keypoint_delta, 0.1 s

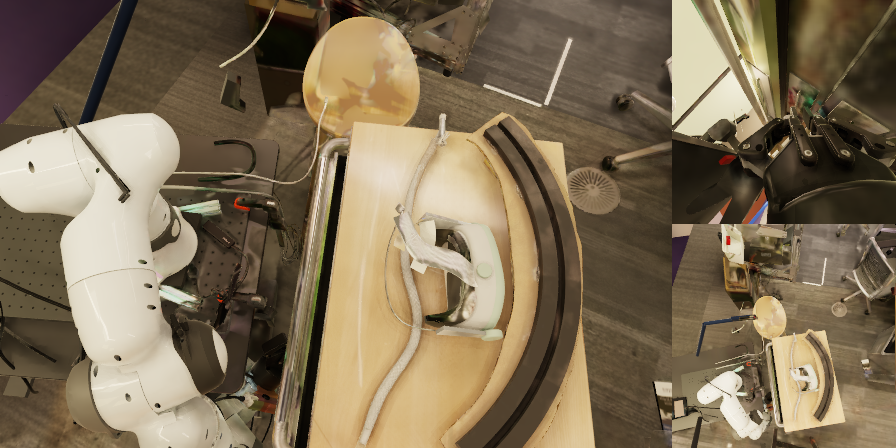R -64 1010 223, 63 -56 54, 70 71 -7, 18. Camera 806, 0 90 43, 100 0 0

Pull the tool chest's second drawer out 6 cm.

R505497500496495500503501499
